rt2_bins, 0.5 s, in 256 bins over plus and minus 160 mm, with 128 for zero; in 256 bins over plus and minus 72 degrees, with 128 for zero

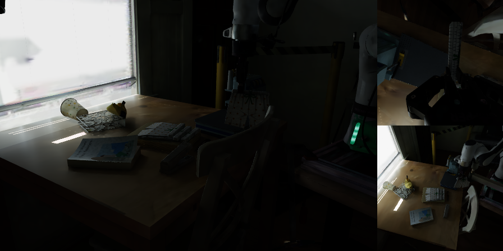R 332 270 199, 1 1 -100, -59 81 0, 18. Camera -438 1104 449, 75 -58 -33, -62 -79 0

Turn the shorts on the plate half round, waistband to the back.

0 131 128 127 128 129 208 255
